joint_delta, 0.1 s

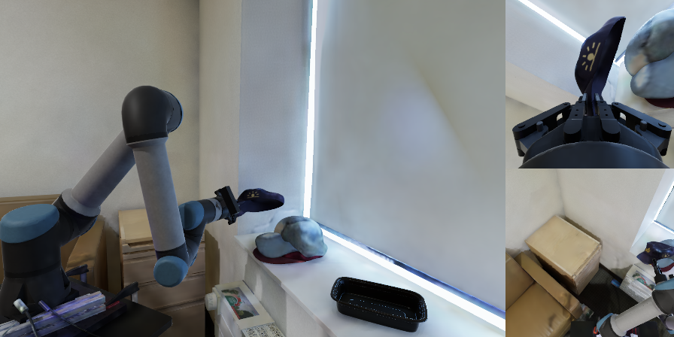R joints -243 -49 128 -243 -24 43, 535 -264 235, 99 6 -11, -6 -53 -85, 13. Camera -382 -807 506, 88 45 -13, 46 -89 2

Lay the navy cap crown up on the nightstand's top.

R528482595432471492487
